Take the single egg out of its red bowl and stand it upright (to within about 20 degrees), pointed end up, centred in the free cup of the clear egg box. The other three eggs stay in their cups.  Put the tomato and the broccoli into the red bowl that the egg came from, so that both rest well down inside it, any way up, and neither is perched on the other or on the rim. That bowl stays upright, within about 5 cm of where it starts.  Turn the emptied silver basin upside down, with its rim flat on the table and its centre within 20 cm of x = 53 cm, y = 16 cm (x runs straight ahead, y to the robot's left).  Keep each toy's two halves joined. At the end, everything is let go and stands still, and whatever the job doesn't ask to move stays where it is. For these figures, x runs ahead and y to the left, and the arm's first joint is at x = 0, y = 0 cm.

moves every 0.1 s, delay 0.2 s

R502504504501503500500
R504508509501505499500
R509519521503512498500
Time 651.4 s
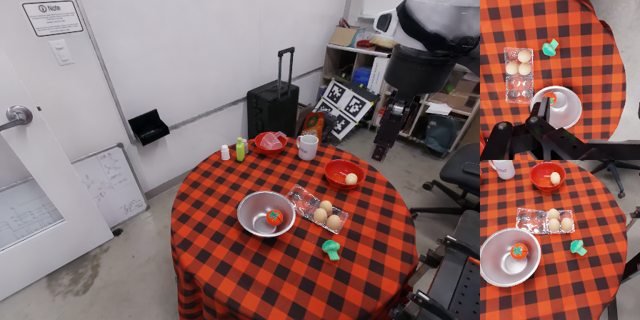C538 R558569339497600505441502420087e659482270

R514530532504517497500
R520544547506524496500
R524554556507528496500
R526561562507529495466
R527565565507529495466
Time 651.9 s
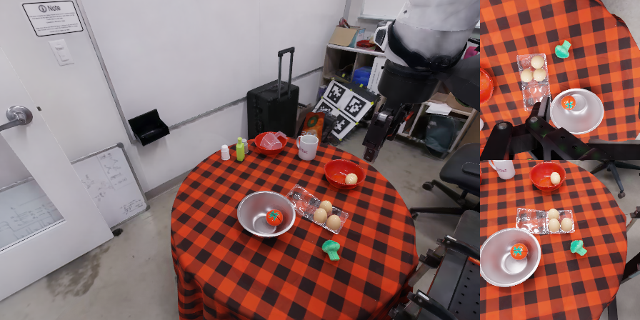C538 R562578348500600508427506432087e654481272

R527566566506529495467
R526567566506529496477
R525567566506528496486
R523566567505528496495
R521565569505528496500
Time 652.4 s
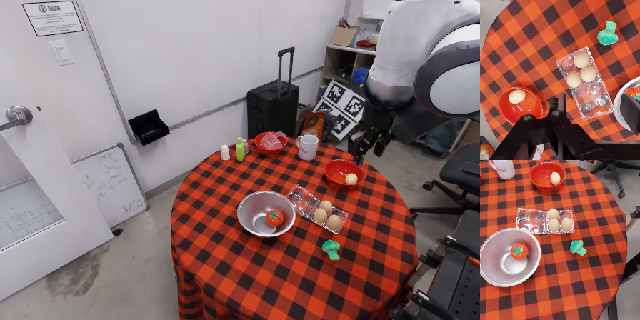C538 R574601372510598515408515464056e639479287

R519565571505527497500
R520567573505527497500
R521568574505527497500
R522569575505527496500
R522569576506526496500
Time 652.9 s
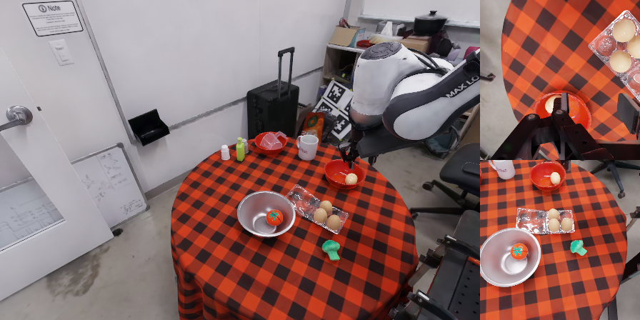C538 R585624395521597516402521498053e626485314

R521568576506526496500
R521568575507525496500
R520564572507525496500
R519561569507524495500
R515551559506521496500
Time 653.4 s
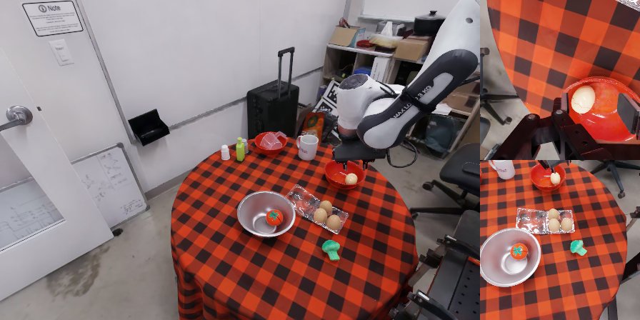C538 R595648419530595512409525532053e617502340

R511542549505519496500
R506529535503515496500
R503518526502512497500
R501508516502508498500
R500502510501505498500
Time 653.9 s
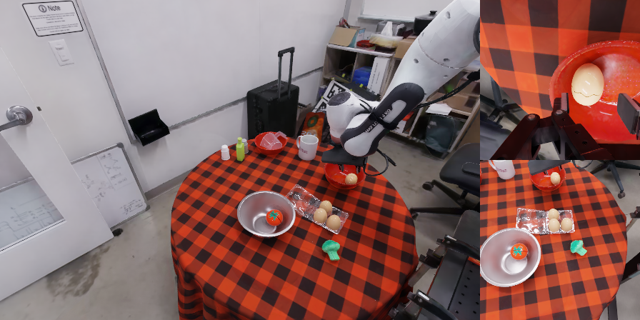C538 R601666437536593510419525553053e612521354

R500499505500503498500
R500497502500503498500
R501497501
R501498500
hold
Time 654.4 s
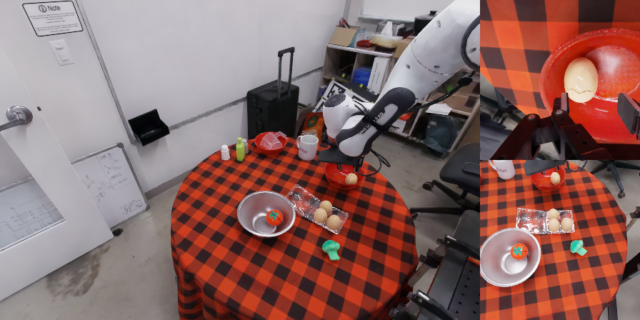C538 R601667440537592510421525557053e611525355

hold
hold
hold
hold
hold
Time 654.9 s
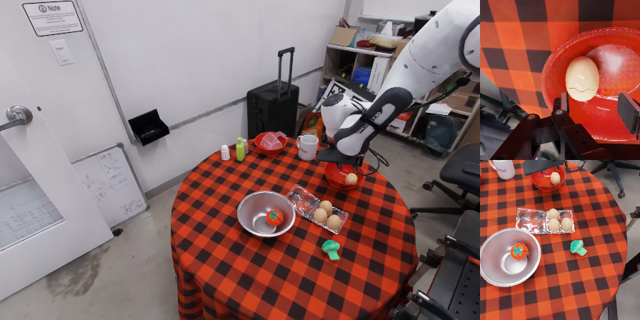C538 R601667440538592509423526558053e610525355

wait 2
R499498498500499500500
R498497497500498500500
R497496495500497500500
R496495494500496500500
R498498493500496500500
R501501493500495500500
R506509494500496500500
R509516495500496500500
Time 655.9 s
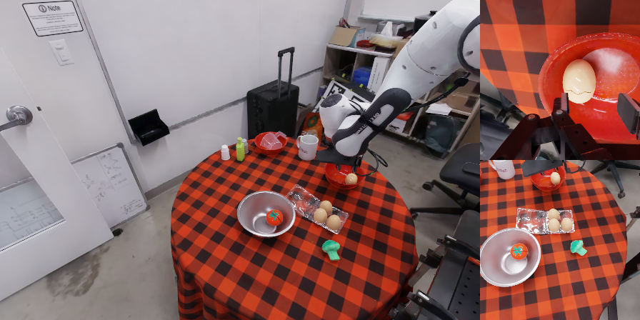C538 R600667439538592510422526557053e609525355

R511524497501496500500
R511529498501496501500
R510527499501496501500
R507523500501497501500
R504516502502497501500
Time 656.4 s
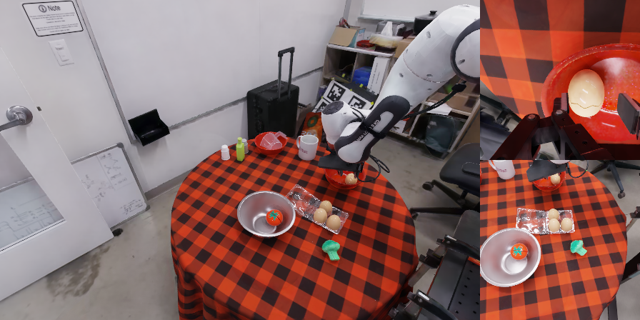C538 R603674437539592509422527556053e609528356

R502510504502497501500
R500505505502497501500
R500503505502497501500
R500502505502497501500
R500501504502497501500
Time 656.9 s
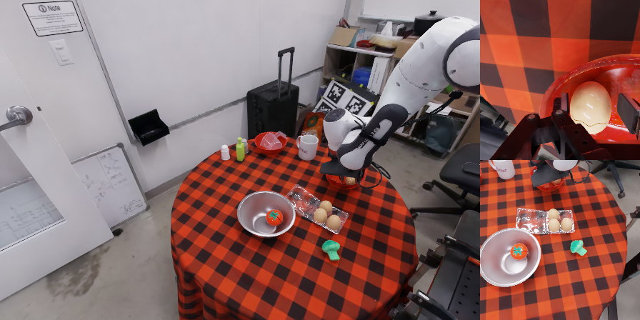C538 R605679437539592509422527556053e608531357

R500501504502497501500
R499501504502497501500
R500501502501498500460
R500501500501499500460
R501501500500500500460
R500500499500500501460
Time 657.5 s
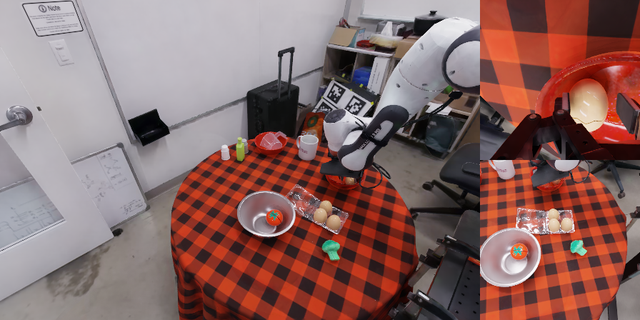C538 R604679438538592511420527554047e608532358

R501500499500501501462
R501500499500501501462
R500500498500500500462
R499500497
R499500497
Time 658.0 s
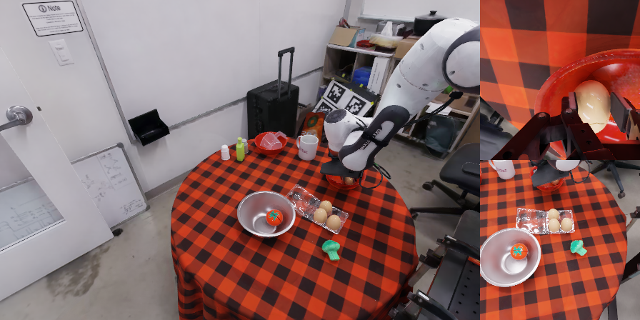C538 R605679438538592512420526555039e609532358

R499500497
R499500497
R499500497
R499500497
R499500497
R499500497
R499500497
R499500497
R499500498
R500500498
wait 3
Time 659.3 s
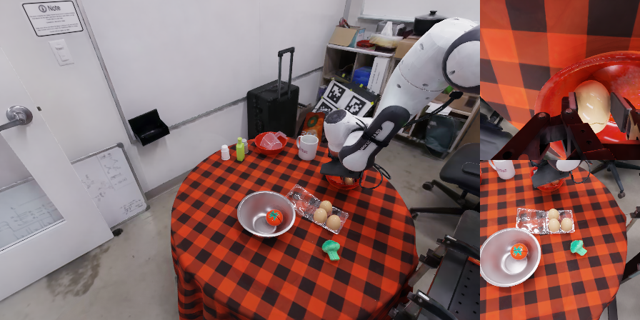C538 R604679438538592512420526554039e609531357

hold
R500497500
R500493500
R499484500499501501490
R498474501
R494458497498504505490
R491445493496506509490
R488437483492510516490
R487434475489512521490
R487440466486516529490
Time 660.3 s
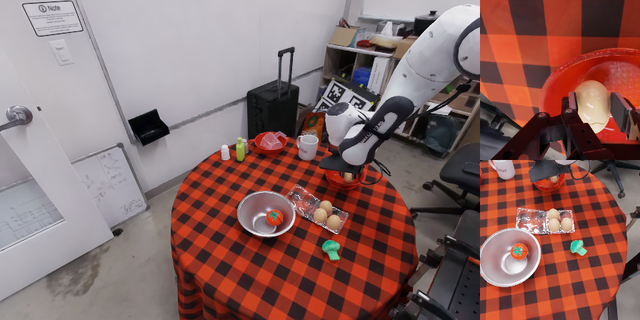C538 R601672436533594510421522558039e612525356

R486448460484519534490
R485461457483521539490
R485471458483522542490
R483481460483524543490
R482486462484524544490
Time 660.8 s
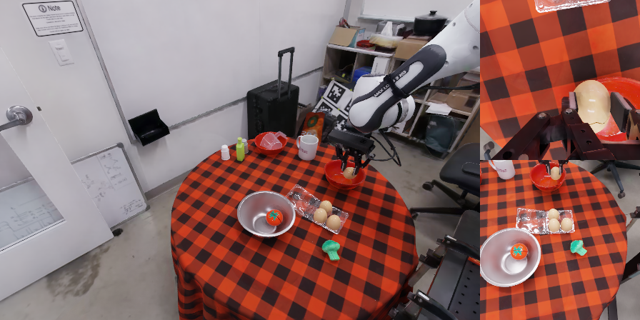C538 R593656423493599488434505575039e630510352

R479490464485525544490
R476494466485525544490
R475500470487524542490
R474504474488523540490
R476506482491520535490
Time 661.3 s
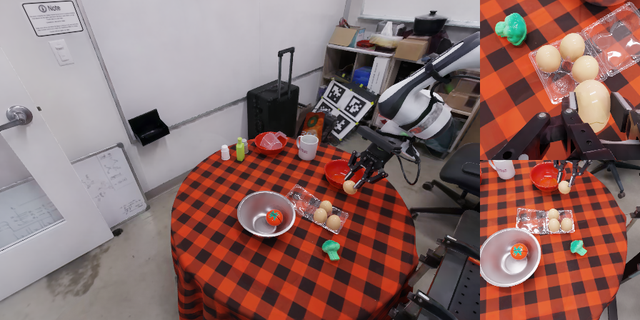C538 R586653403440576478463498593039e656511352

R478507489494517530490
R482504500497513523490
R486501508499510517490
R491496516501507512490
R495492521503505508490
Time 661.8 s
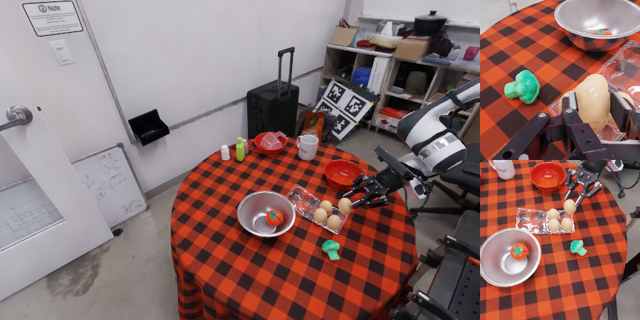C538 R580659389414549484483503598038e676526354

R499491524504504506490
R501491525504504505490
R502491525504504504490
R503492525504504504490
R503493521503503504490
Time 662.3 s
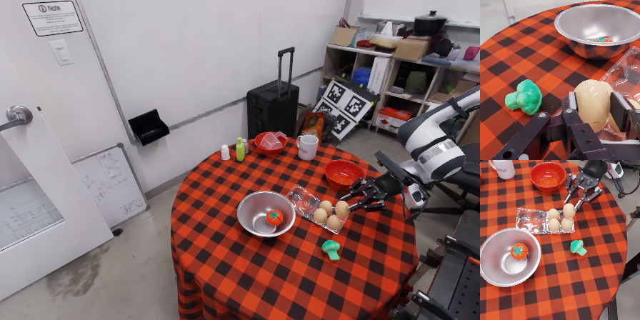C538 R577659387412544485485504599038e679530354

R502496514502502503490
R500499507
R498501502
R497502499
R498501498
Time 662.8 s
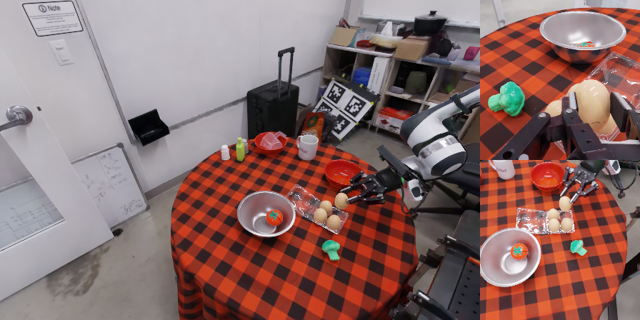C538 R578657393410541489488500599038e680530354

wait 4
R501504500
R502507500
R503515500501499500490
R503523500501499501490
R504532499
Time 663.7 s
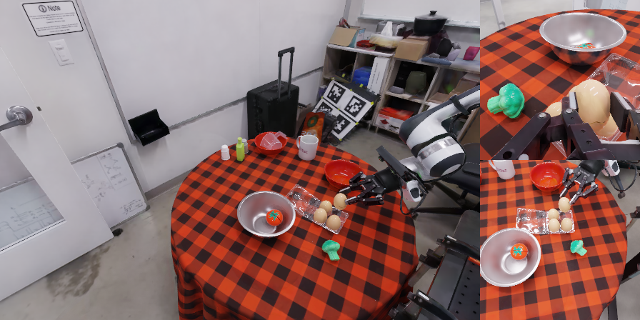C538 R578657393409541489488500599038e680532354

R504537498500498502490
R502537498500497502490
R501534498500497501490
R501529498500497501490
R500524498
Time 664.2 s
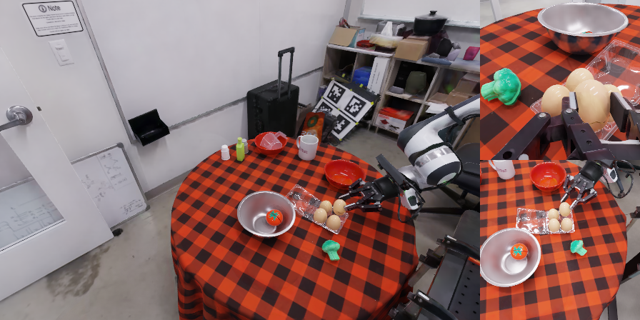C538 R579666394408539490489499599038e681539357

R501518498501497500490
R502514497501497499490
R502511496500497499490
R503509496500497499490
R503507495500497499490
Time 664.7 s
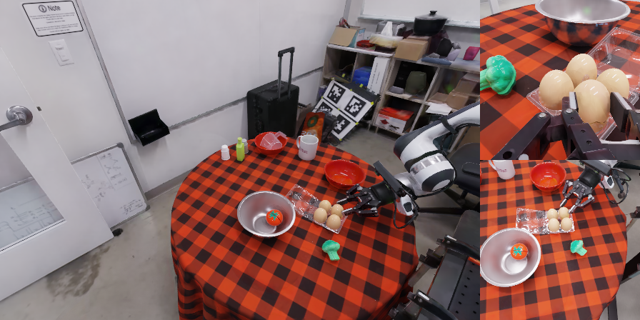C538 R578672394408538491489498599038e681545358

R503507495500497499490
R502506495500497499514
R502506495500497499512
R502505495500497499512
R501504497499498499506
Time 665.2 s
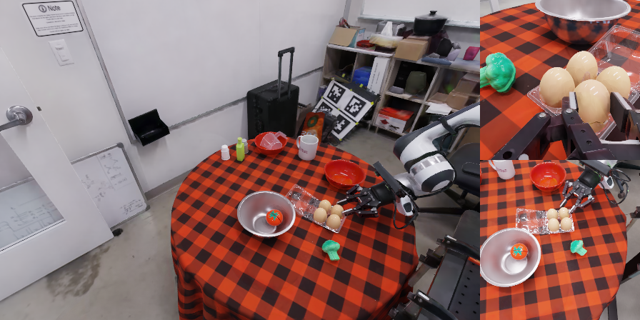C538 R579673394408538490488498599041e680546359

R501502498
hold
hold
hold
hold
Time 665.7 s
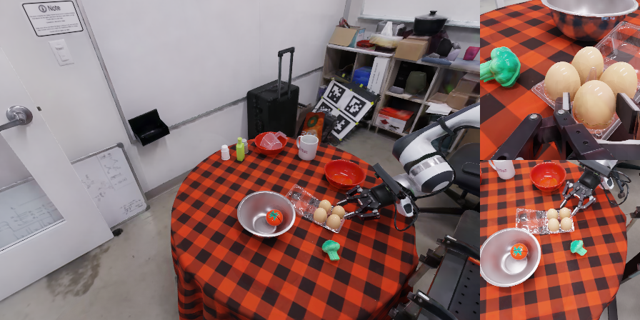C538 R579674393409539488486498599050e680546359

hold
hold
hold
hold
hold
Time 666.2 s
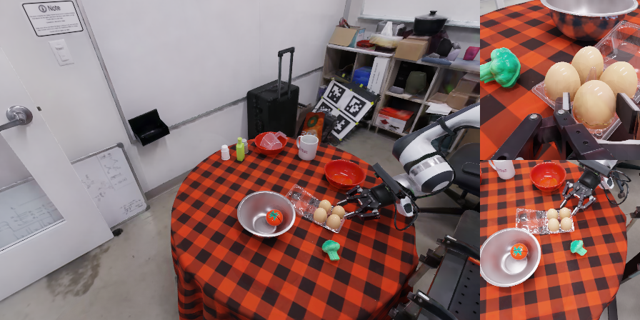C538 R579674393409539488486499599050e680546359

hold
R502496501
R504493501
R507483501
R511473501
R510456501501499497500
R507442499502499494500
R492433495504497487500
R478430491505496480500
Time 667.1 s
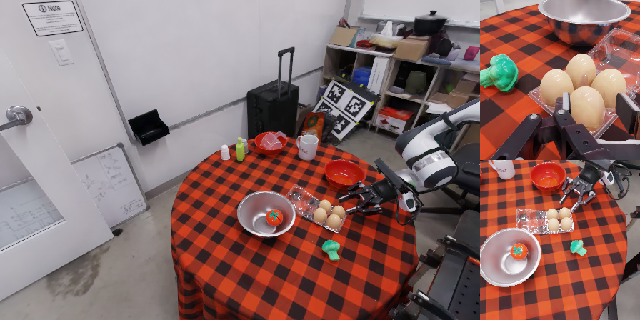C538 R580669395409539488486498599050e678540358

R459440487507495469526
R445451484509493460526
R437470483510492454524
R451481486510494462515
R459489491511495465507
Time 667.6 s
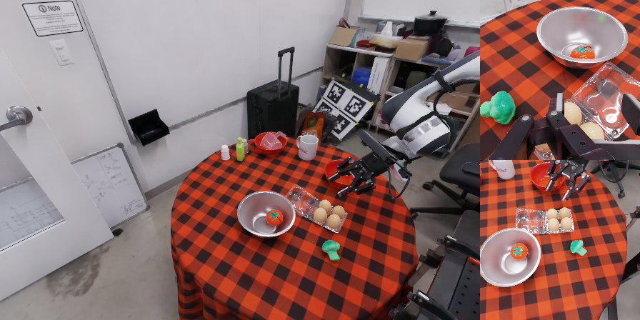C538 R566648396422561485479497598065e663516353

R475494498510497472500
R478503503509497472500
R477503506509498476500
R466505507509497475500
R465503506509497479500
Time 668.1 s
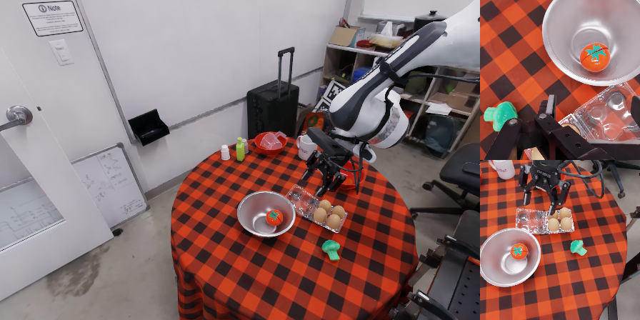C538 R547645391455588487468498595076e626502343

R458511505508497477500
R454521504508496476500
R458538506507496478500
R462553507505497482500
R473561509503498487500
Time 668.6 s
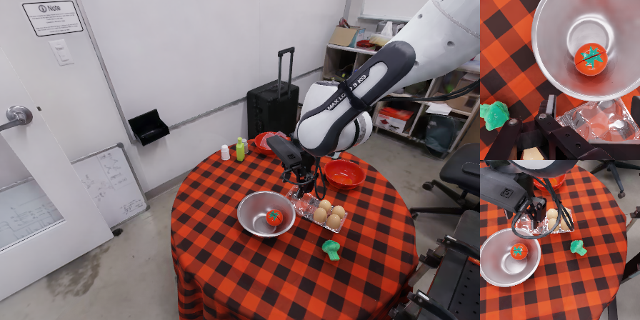C538 R532646390485599496463498593076e603504333

R483561512502498491500
R490549513502499495500
R493537511501499497500
R494523507
R495513505
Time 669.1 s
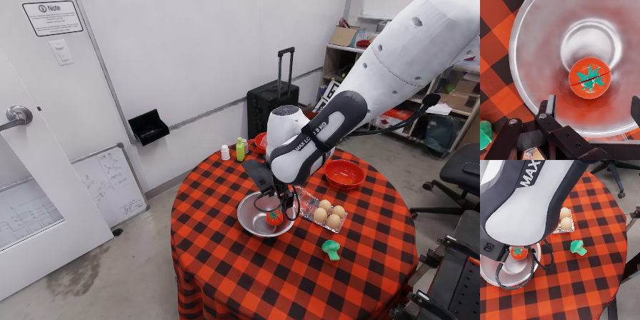C538 R523663391500600500461500592076e587518332

R497508502
R499506500
R500507499
R500507499
R500507499
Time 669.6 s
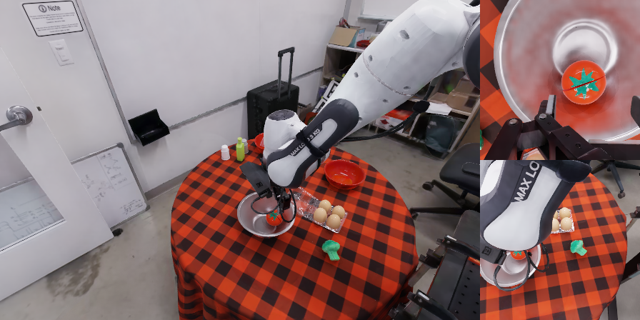C538 R522665393500600500461500592076e585521333

R500506500
R500503500
hold
hold
hold
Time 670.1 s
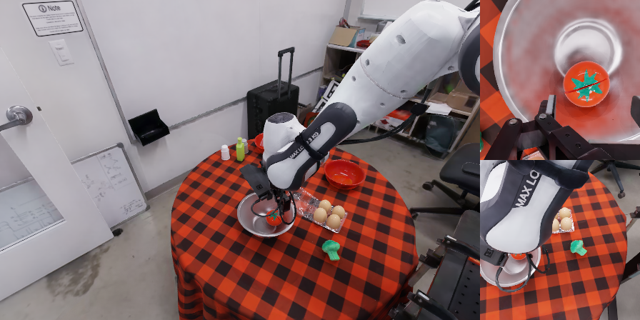C538 R522667392501600500461500592076e585522334

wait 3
R500502500
R500505500
R500511500
R500518500
R499525501
R497530502
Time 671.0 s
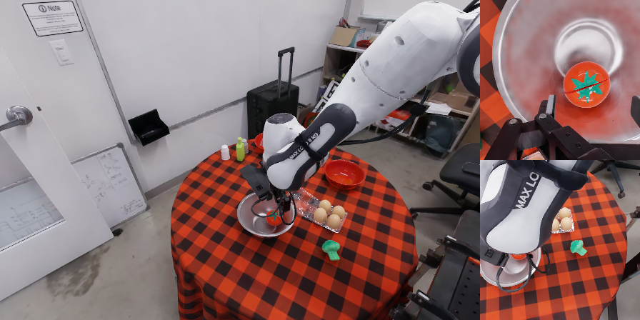C538 R522668392501600500460501592076e584523334

R496531503
R495531504
R495526504
R494521504
R494515504
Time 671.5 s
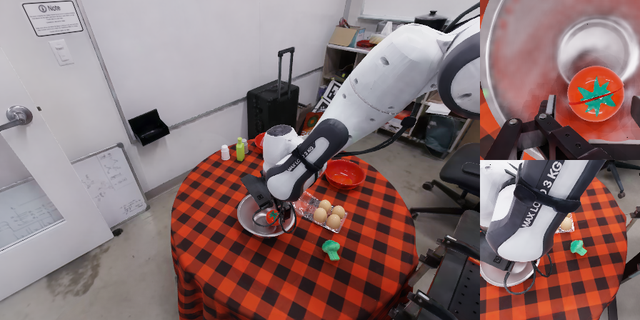C538 R523678392502600499460502592076e582529336

R494510503
R495506503
R495504502
R496503502
R496502502
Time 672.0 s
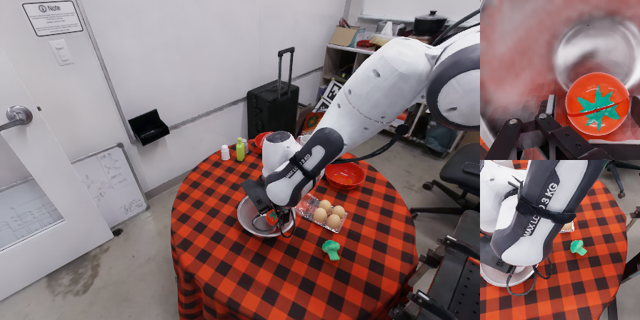C538 R523682392502600499460501592076e581533337

R497502501
R498502500
R499501499500500501460
R499501499499500501460
R499500499499500501460
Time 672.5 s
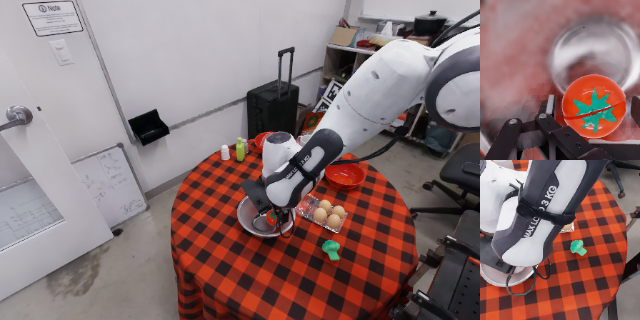C538 R522683393501600500460500592075e581534337

R499500499499500500460
R500500499500500500460
R501500498500500500460
R501500498500500500460
R501500498500500500460
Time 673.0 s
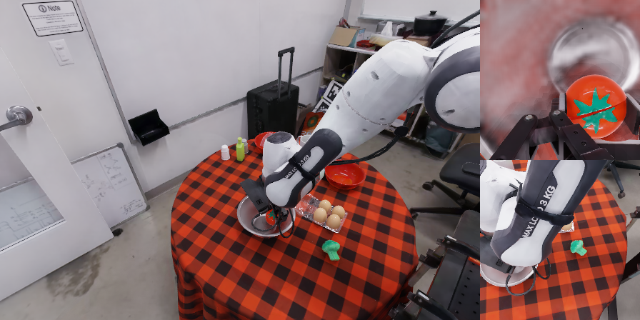C538 R522683393500600500460500592057e581534337

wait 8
R501496499
R501491499
R502478500
R503465500
R508443504
R514426506499499499490
R529418512
R542417517498497498490
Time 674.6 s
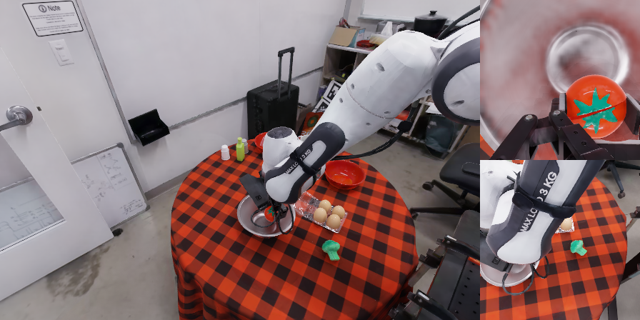C538 R520676394499600501460498592057e583529336

R558429525498497498490
R569442530498496498490
R579461536499496497490
R584474540499495498490
R586483543499495498490
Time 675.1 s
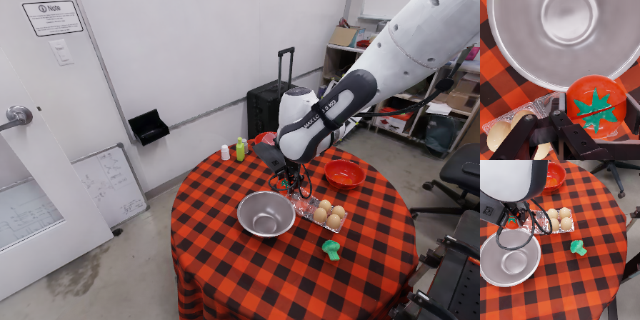C538 R534653405498600501457498590057e594513335

R585488545498495498490
R583490547499495499490
R581490548499495499490
R579492548498495500490
R576494549498495500490
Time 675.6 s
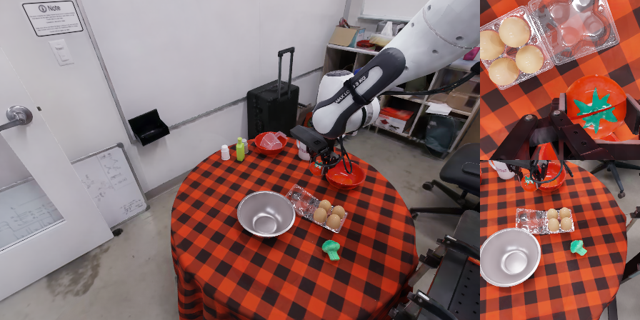C538 R567650423500600501451499587057e607509342

R568502548498496500490
R562511547498496500490
R549525542498497500490
R540535538498497500490
R527539530499497499490
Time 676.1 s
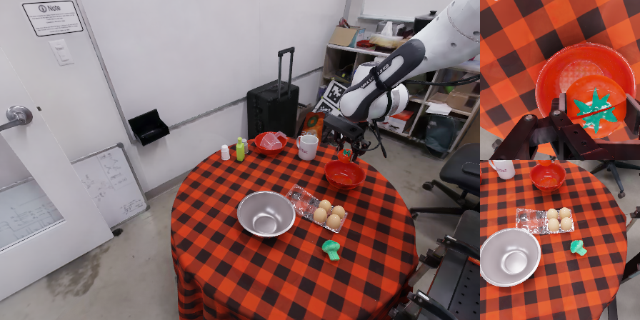C538 R596651439500600501447499585057e618511349

R517540526
R508531521
R503522519
R501510517
R500502515
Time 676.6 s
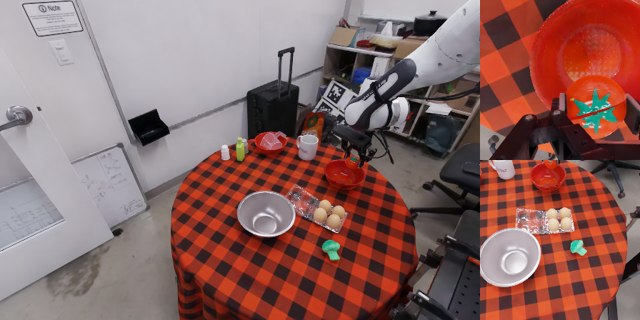C538 R606664445501600499445501583057e620522357

R500498514
R500496512
R500497511
R501498508
R501500505
